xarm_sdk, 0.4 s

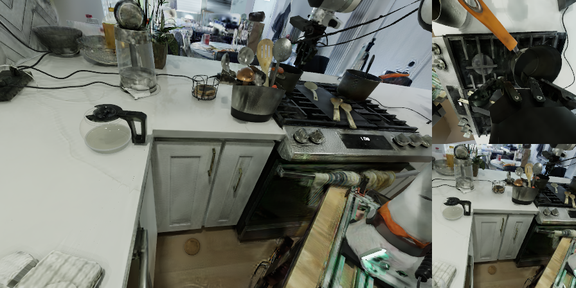R 551 -399 189, 7 -6 -100, 73 -68 9, 45. Camera 262 558 379, 45 -64 -63, -73 -66 15
arm.set_servo_cartesian([550.9, -398.6, 188.6, 174.9, -0.3, 47.2])
arm.set_gripper_position(432)

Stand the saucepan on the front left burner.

arm.set_servo_cartesian([553.9, -402.2, 189.0, 175.0, 0.1, 46.9])
arm.set_gripper_position(436)
